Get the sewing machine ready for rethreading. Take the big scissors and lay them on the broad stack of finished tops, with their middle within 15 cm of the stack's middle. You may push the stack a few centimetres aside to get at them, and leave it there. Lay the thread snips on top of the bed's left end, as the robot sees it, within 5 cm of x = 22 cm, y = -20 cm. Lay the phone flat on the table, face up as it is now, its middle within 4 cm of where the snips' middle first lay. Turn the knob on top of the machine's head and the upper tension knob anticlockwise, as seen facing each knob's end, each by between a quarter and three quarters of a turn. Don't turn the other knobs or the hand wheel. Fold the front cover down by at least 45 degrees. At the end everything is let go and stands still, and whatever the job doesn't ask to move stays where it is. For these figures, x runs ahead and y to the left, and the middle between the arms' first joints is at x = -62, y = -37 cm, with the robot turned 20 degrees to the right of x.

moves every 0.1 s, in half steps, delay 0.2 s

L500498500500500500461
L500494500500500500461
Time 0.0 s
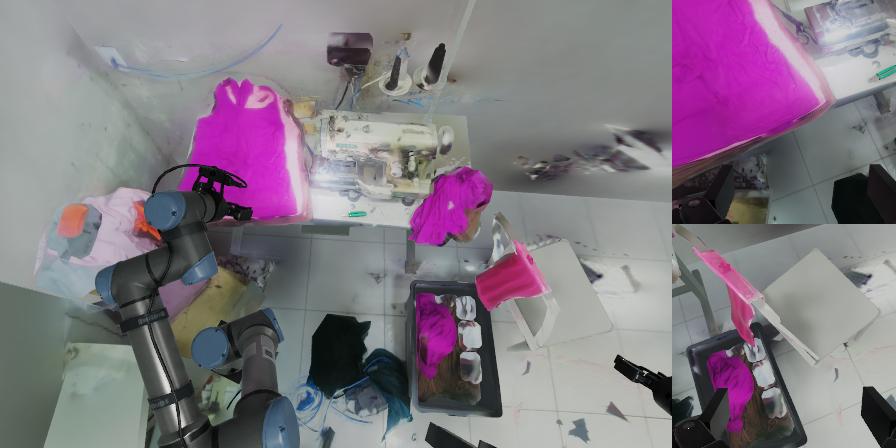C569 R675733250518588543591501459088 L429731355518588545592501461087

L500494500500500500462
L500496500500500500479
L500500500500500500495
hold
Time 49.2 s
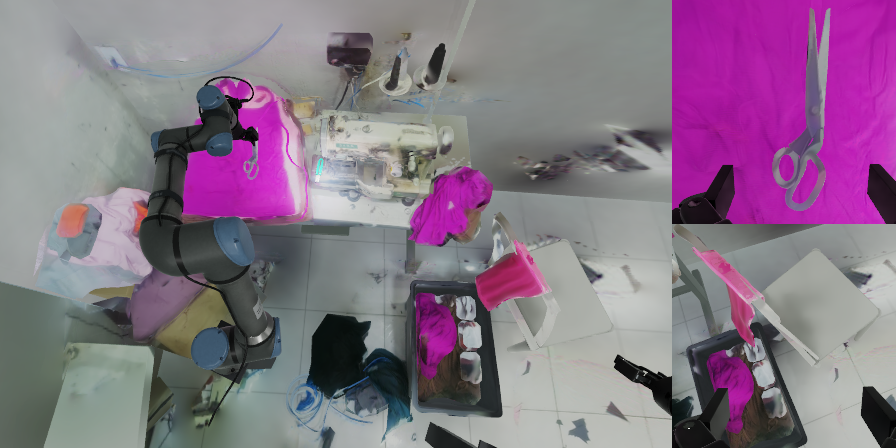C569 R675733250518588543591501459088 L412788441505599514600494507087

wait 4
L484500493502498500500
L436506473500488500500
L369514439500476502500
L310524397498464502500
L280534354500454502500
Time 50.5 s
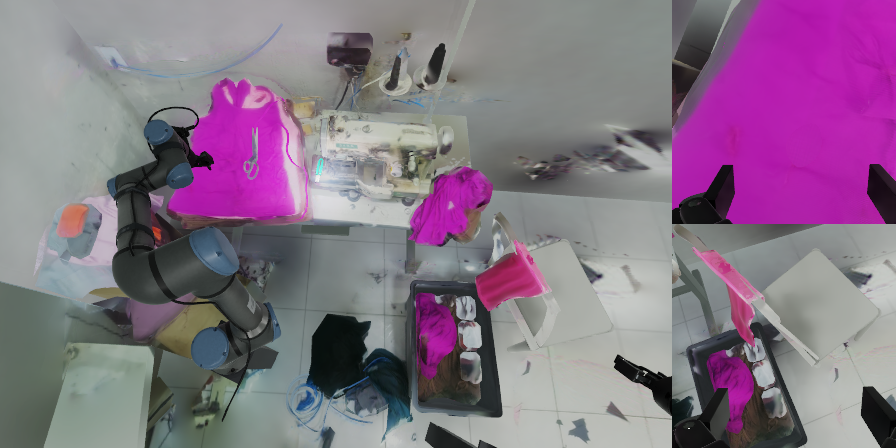C569 R675733250518588543591501459088 L367795411499599514592496538087

L395560277498448502500
L432554307498456502500
L460544351498466502500
L480528406500478500500
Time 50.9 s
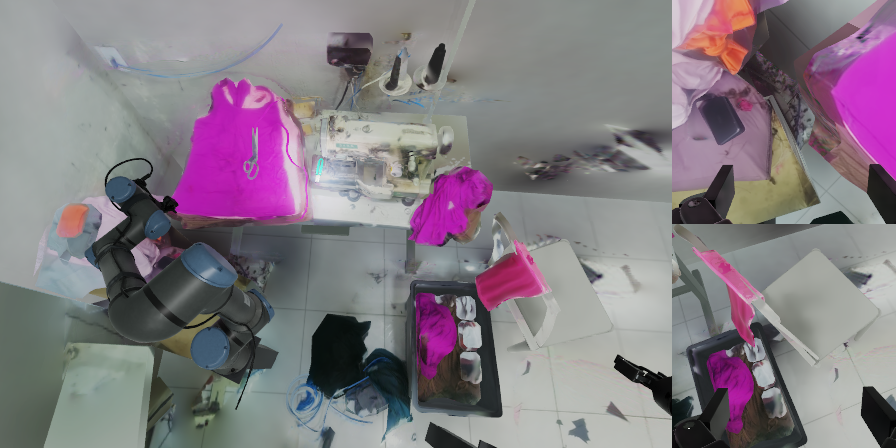C569 R675733250518588543591501459088 L342805370493599511574498567087

L492514459500490500500
L498504490
hold
hold
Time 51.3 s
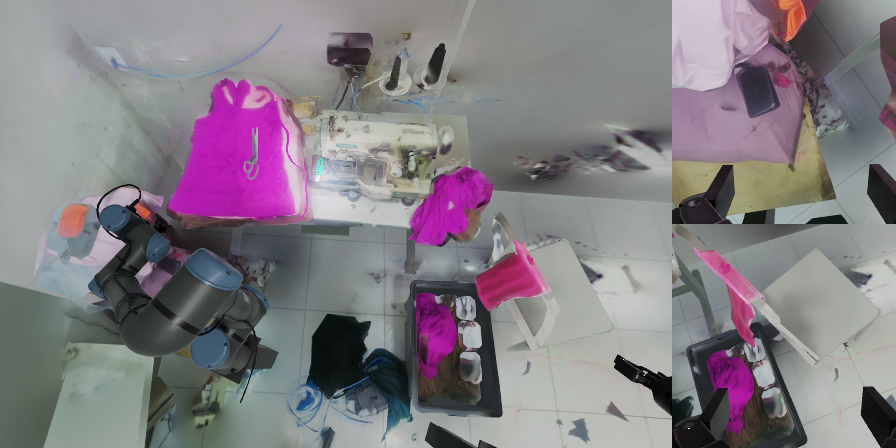C569 R675733250518588543591501459088 L338810354491599510565498576087

hold
L496506503
L487518506500498502500
L474534511501496504500
L462552515503492507500
L454568517503490507500
L446582516504488509500
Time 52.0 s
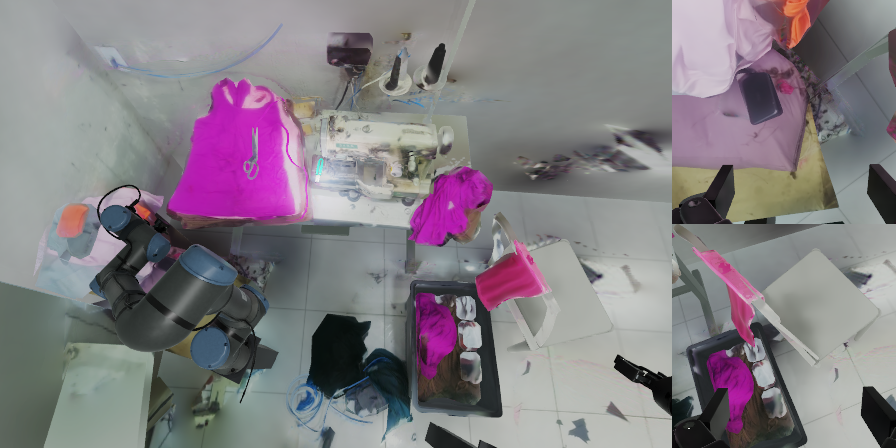C569 R675733250518588543591501459088 L335814355489599510564499577087

L444594515504486511500
L445602512505484513500
L450608507506484513500
L456608502506484513500
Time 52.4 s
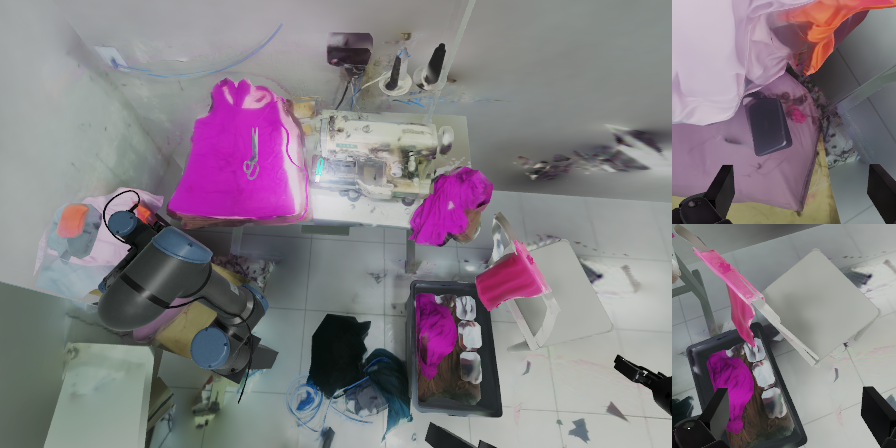C569 R675733250518588543591501459088 L326828359481597512558501581087

L464608494508484513500
L474602491506484513500
L481596485506484511500
L489588484506486511500
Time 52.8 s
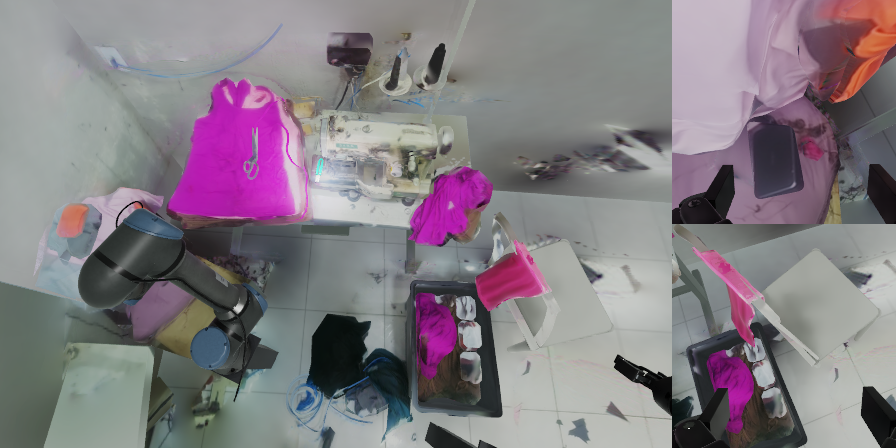C569 R675733250518588543591501459088 L318847359472595514550502587087

L494578481508486511500
L498566480506488509500
L503552481505490507500
L503538485503494506500
